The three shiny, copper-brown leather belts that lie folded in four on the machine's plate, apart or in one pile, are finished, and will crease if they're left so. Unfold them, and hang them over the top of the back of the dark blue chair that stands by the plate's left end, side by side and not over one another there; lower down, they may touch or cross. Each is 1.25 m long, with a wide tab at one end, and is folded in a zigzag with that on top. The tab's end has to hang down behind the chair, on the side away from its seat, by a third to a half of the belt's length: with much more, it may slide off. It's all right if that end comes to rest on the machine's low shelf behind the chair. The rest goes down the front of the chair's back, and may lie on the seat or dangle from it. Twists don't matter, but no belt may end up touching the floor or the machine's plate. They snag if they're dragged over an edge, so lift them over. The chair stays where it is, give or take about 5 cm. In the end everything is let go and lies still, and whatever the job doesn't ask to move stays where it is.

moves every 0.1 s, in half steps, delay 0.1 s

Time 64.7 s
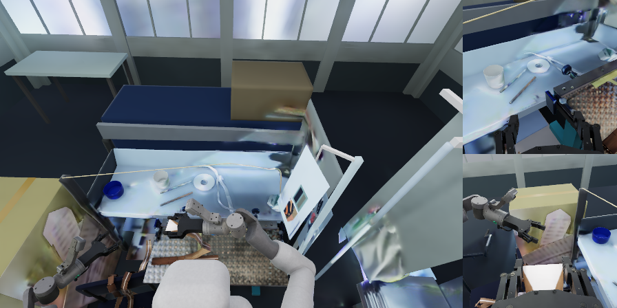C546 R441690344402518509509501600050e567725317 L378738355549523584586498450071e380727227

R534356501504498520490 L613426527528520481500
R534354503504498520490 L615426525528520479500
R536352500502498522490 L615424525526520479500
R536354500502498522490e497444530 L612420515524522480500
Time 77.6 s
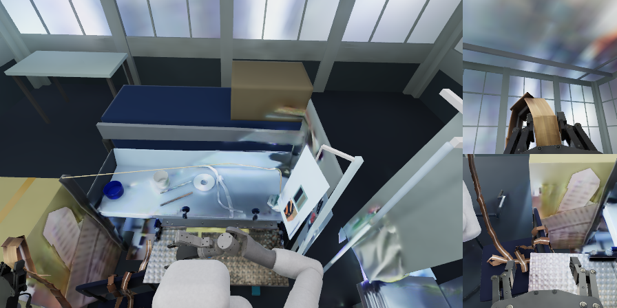C546 R437729327409541496495499600071e573724314 L367649299525429565591495459029e400753270

R479534486497498494500 L476602484434476505490
R489516495 L476596480436478506490
R496506498 L476594476436478506490e544434337
L478592476436478504490e553418344
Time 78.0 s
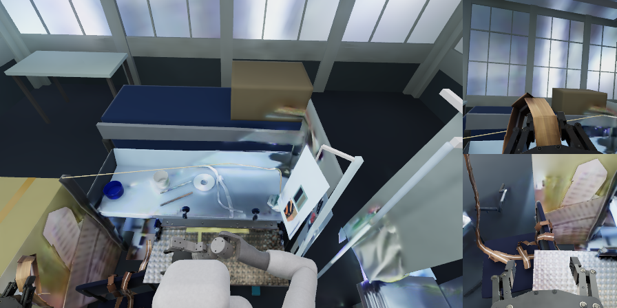C546 R433735325410544495494500600071e569726315 L362670296515465593597486480029e407748235

L478596476436478504490
L480596476436478506490
L481592476438480506490e551400408
L483590476438480506490e552392416
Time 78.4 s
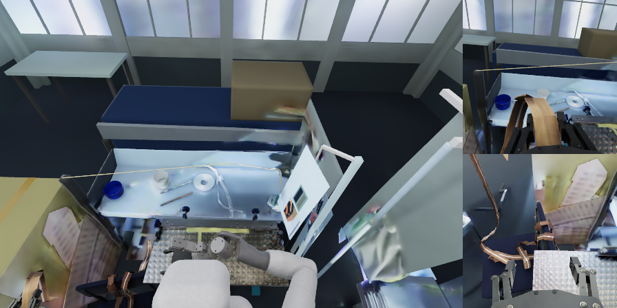C546 R433735325410544495494500600071e569726315 L358689291500510600599486502029e416732210

L481596474436478504490
L479598492440484506490
L475600511444488506490e491420469
L472582565470502505490e447458491
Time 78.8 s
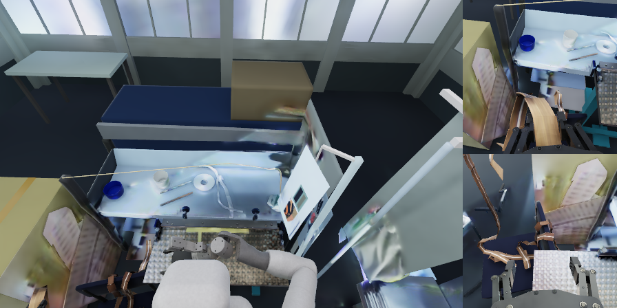C546 R433735325410544495494500600071e569726315 L352709288484550585598496521029e420716199

L470566605494514503490
L471550630508522501490
L469542630514522501490
L468548624514522499490
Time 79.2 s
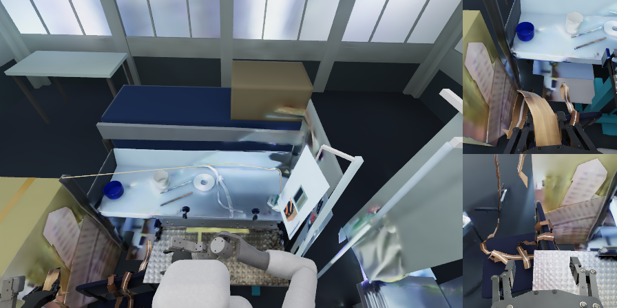C546 R433735325410544495494500600071e569726315 L345722308490554584599500512029e405715203

L468558618510520499490
L467582594498512500490
L473600571488508499490
L480598540484504498490
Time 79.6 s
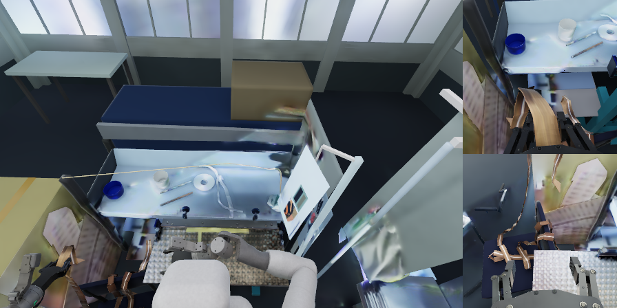C546 R433735325410544495494500600071e569726315 L338736330499552586600501501029e389719213

L484588522484500498490
L489564511488498499490
L495542509490500499490
L496520504
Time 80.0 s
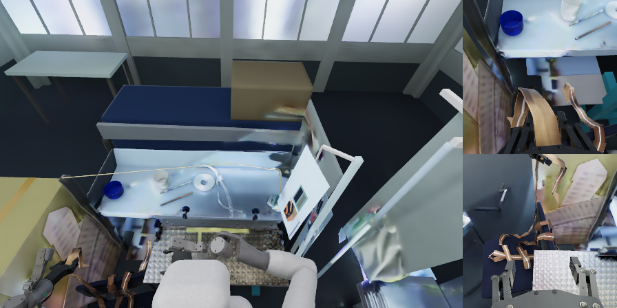C546 R433735325410544495494500600071e569726315 L335751334500560580600499500029e383719218

L496506502
hold
hold
hold
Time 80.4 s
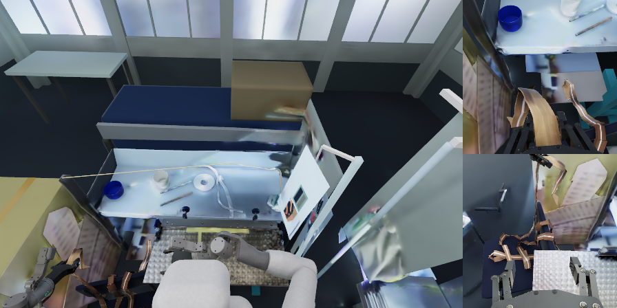C546 R433735325410544495494500600071e569726315 L335753334500562579600499500029e382718219

hold
L497508508
L494518517500498500490
L489536535498494500490
L487550550496492500490
L486564564494494499490
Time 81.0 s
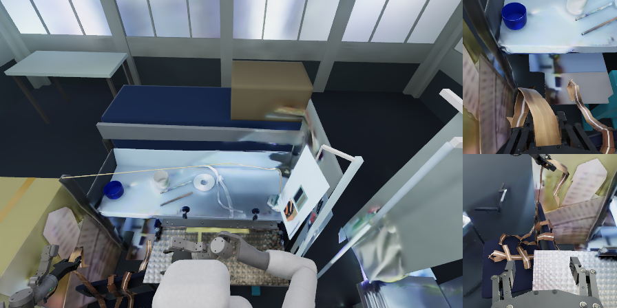C546 R433735325410544495494500600071e569726315 L333758339497563578600500504029e380720223

L483574572494492499490
L483582570494490499490
L487584568492492499490
L490590559492492499490
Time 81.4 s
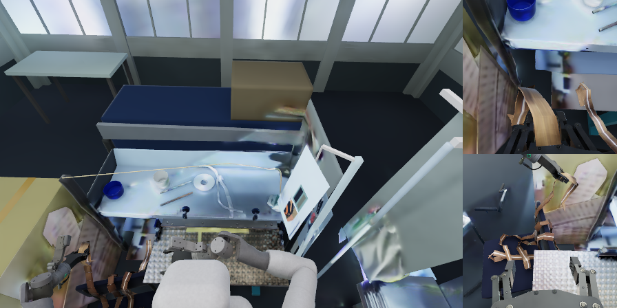C546 R433735325410544495494500600071e569726315 L329774353492566574599500510029e374725235

L493596551492492497490
L496600545490490497490
L496596545490490497490
L502596536492492497490
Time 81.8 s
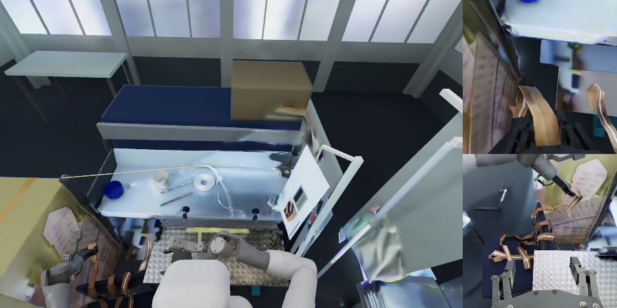C546 R433735325410544495494500600071e569726315 L326794363488572569598500517029e372730249

L501596526492494497490
L507598509489494495490
L510594499488494497490
L513588493490496497490
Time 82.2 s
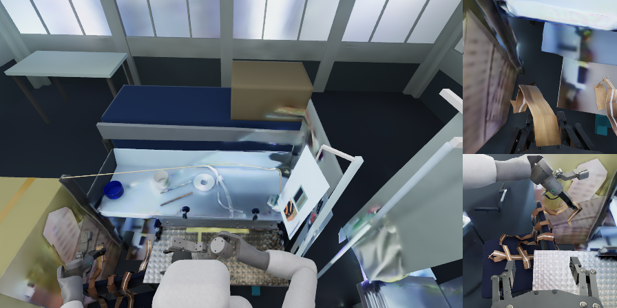C546 R433735325410544495494500600071e569726315 L326813366486577563598500522029e375736260

L515584488491498495490
L513578487489498495490
L513572487490498497490
L511552493494498499490
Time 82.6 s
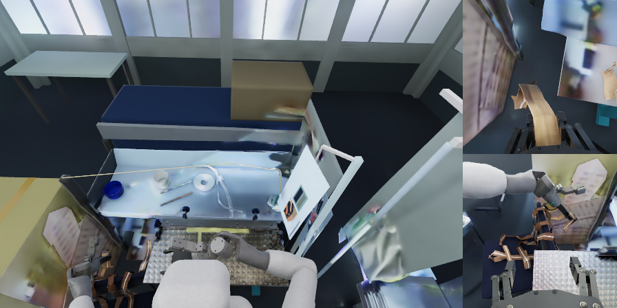C546 R433735325410544495494500600071e569726315 L328830364486581556597500524029e378739267

L512540495
L506520499
L506508499
L504502502
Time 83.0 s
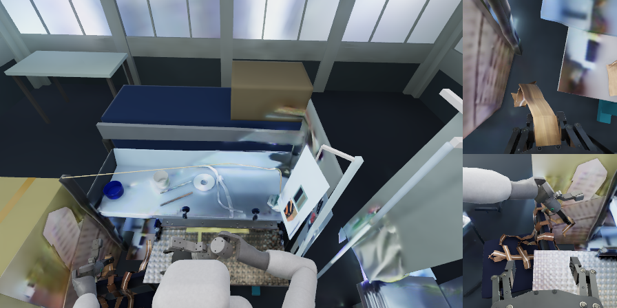C546 R433735325410544495494500600071e569726315 L329836363486582555597501524029e380741271

L504502500
L504502500
L504502500
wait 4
L500502500498500498540
L500502500498500498540
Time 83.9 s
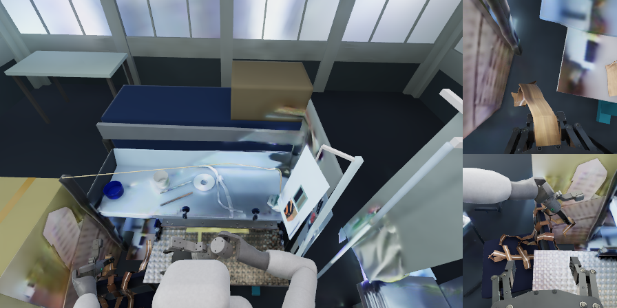C546 R433735325410544495494500600071e569726315 L330836363486583555597500524031e380741271

L498500500500500500538
L498498500500500500519
L498500498500500500506
hold
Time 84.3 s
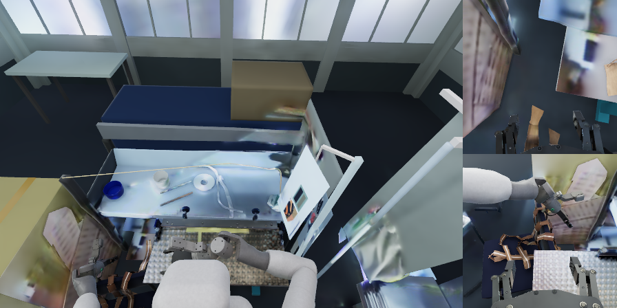C546 R433735325410544495494500600071e569726315 L330837363487583555597500524071e380741271

hold
hold
L498486496
L497472494
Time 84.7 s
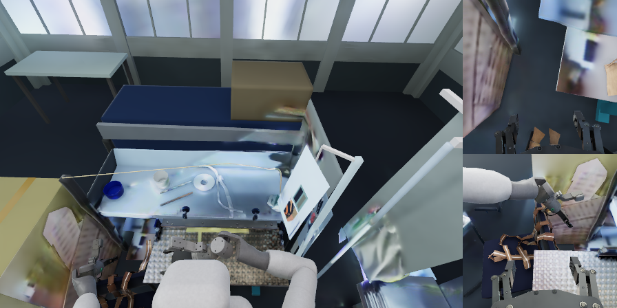C546 R433735325410544495494500600071e569726315 L330836363487583554597500524071e380741270

L497444494504502502500
L497424492506504501500
L495402486506506503500
L494386482506506503500
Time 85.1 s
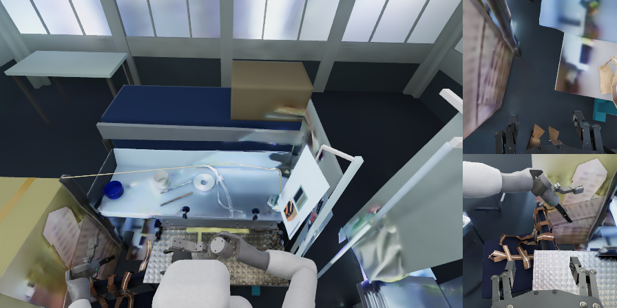C546 R433735325410544495494500600071e569726315 L329824361487582556597499523071e377738262

L500378480506506503500
L508378479504506502500
L534388477500506502500
L556396474498506502500
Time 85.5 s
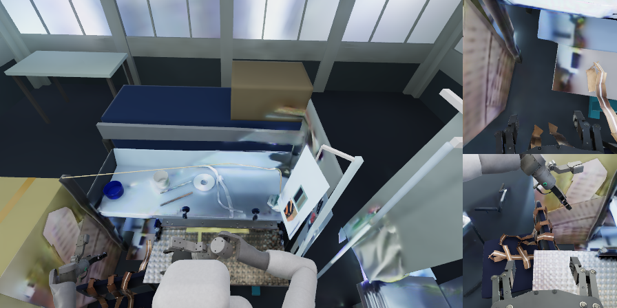C546 R433735325410544495494500600071e569726315 L330801356489580559598499520071e374732248

L574406475498506500500
L576412476498506500500
L568422479498506500500e505486467
L559432482498504500500e500484476
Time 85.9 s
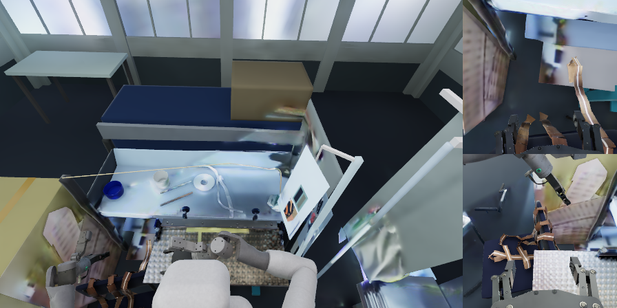C546 R433735325410544495494500600071e569726315 L344783350491582557599499517071e376731240

L539454486
L527466493500502500500
L516484496e495490494
L504492502e492488497
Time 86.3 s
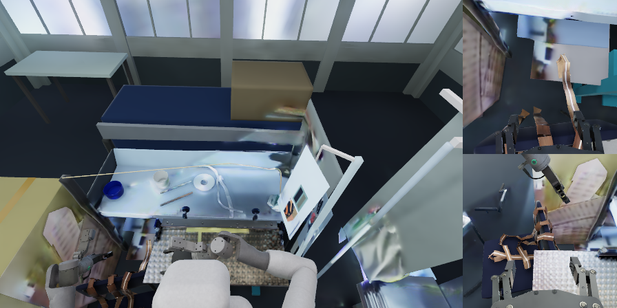C546 R433735325410544495494500600071e569726315 L352774348492583556599499515071e376729236

hold
hold
hold
hold
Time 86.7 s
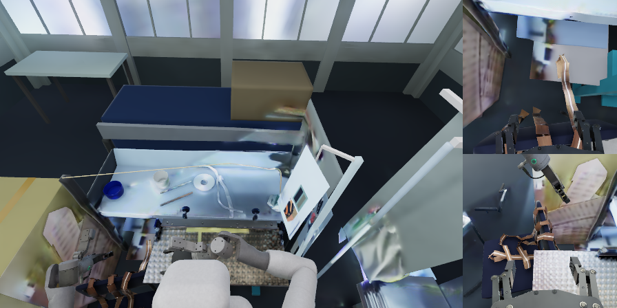C546 R433735325410544495494500600071e569726315 L352774348492583556599499515071e376728236

hold
hold
hold
hold
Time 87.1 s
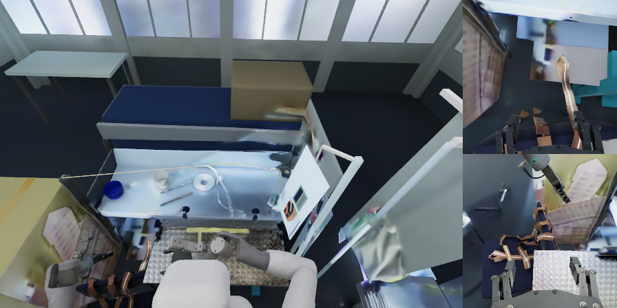C546 R433735325410544495494500600071e569726315 L352774348492583556599499515071e375728236

hold
hold
hold
hold
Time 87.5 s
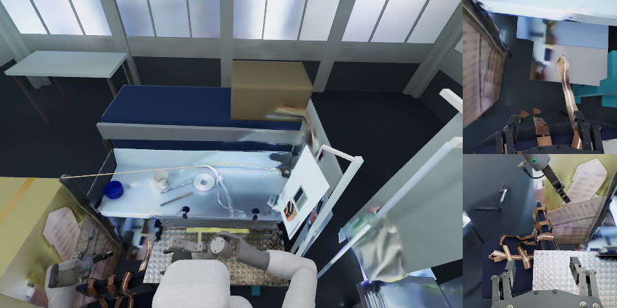C546 R433735325410544495494500600071e569726315 L352774348492583556599499515071e375728236

hold
hold
hold
hold
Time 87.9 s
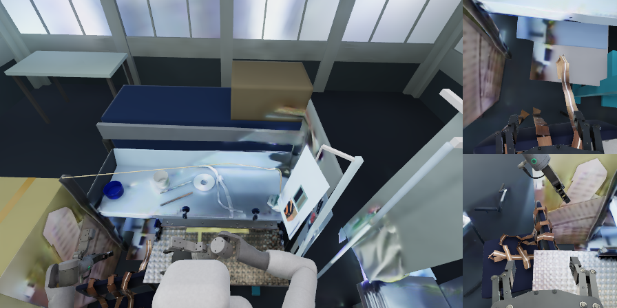C546 R433735325410544495494500600071e569726315 L352774348492583556599499515071e375728236

done
